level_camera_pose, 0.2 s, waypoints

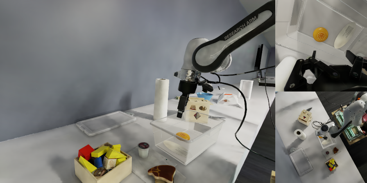R 213 225 615, -13 99 6, -43 0 -90, 87. Camera 359, 1 19 98, 100 -3 0
R553556404487599506457500410087

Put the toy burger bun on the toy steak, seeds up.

R559562406492600505449500414087
